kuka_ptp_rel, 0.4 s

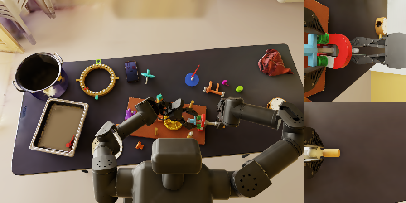R joints -94 -61 120 -117 148 -59 -41, 354 -309 52, -7 1 -100, -99 13 7, 24. L joints -41 18 -65 -76 22 16 -48, 372 -177 63, -14 -85 -51, -99 12 7, 66. Camera -47 52 1351, 39 2 -92, 1 -100 -2

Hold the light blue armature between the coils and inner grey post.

R: PTP_REL {A1 1.23, A2 2.43, A3 -1.98, A4 0.24, A5 -2.30, A6 -2.14, A7 1.50}
R: GRIP(0.0)
L: GRIP(24.7)
